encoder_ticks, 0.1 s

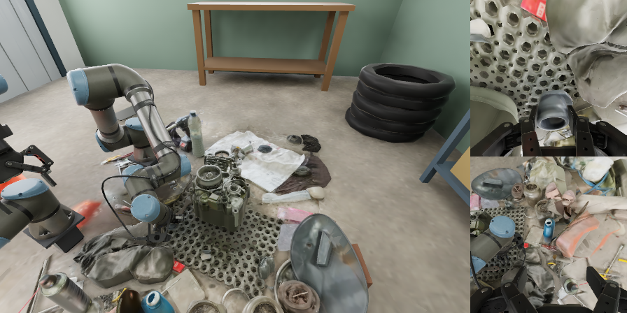R joints -73 -55 -112 -78 84 15, 374 -328 547, 47 1 -88, 0 -100 -1, 87. L joints -119 -123 -94 -77 106 30, 442 -41 143, -21 40 -89, -88 -48 0, 46. Camera 932 -418 926, -35 71 -61, 90 45 0
1212,1426,775,1163,3004,2222,87,697,644,983,1176,3252,2388,46

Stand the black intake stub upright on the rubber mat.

1212,1426,775,1163,3004,2222,87,715,560,1080,1184,3287,2478,5
